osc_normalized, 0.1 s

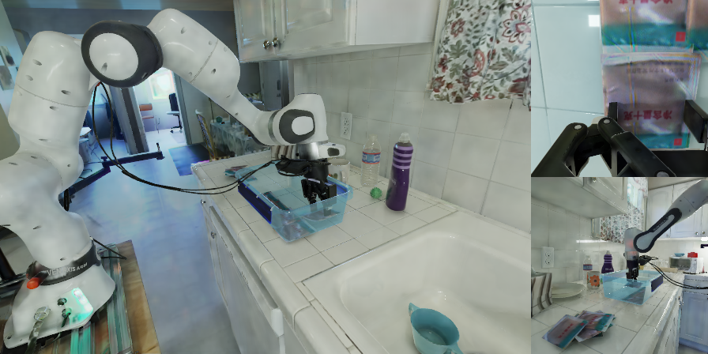R 640 -190 26, -3 -20 -98, 10 97 -21, 64. Camera 156 -695 438, 47 79 -38, 84 -53 -7

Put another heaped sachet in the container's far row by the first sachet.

[0.003, 0.000, -0.002, -0.003, 0.002, 0.001, -0.24]
